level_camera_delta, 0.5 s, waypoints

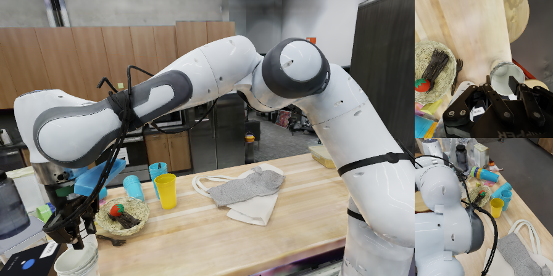R -323 324 357, 0 100 0, -3 0 -100, 44. Camera 470, -2 27 96, 100 8 0

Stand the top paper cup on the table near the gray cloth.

R495505490500500500499
